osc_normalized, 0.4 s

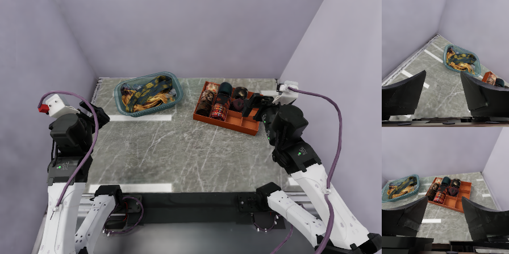R 292 -243 342, 99 1 -11, 0 -99 -12, 83. L 250 358 313, 89 38 -23, 45 -82 35, 83. Camera -119 10 858, 51 -2 -86, -1 -100 2

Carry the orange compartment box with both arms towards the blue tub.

[0.096, -0.064, -0.086, 0.007, 0.101, -0.027, 0.26, 0.107, -0.173, -0.083, 0.034, 0.073, -0.103, 0.29]
